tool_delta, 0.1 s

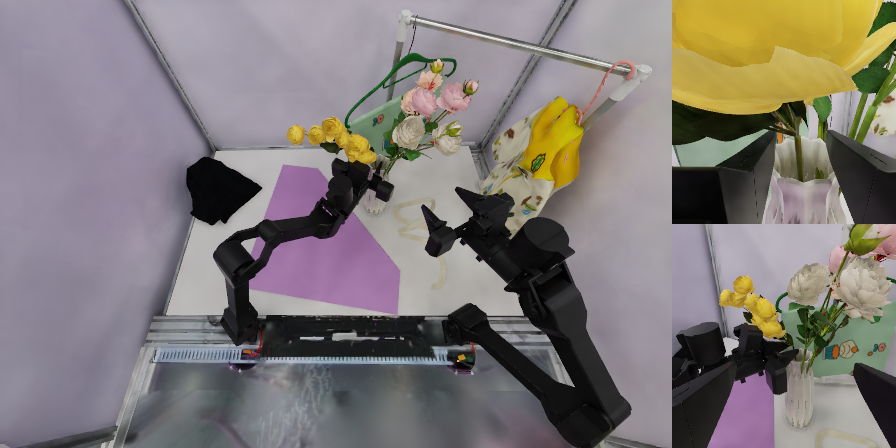R 206 464 313, -48 11 87, 87 1 49, 86. L 91 589 535, 54 -6 84, 84 2 -54, 35. Camera 855, -3 87 49, 100 3 0

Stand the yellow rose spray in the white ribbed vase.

R499500502500498500500 L500500500500500500499
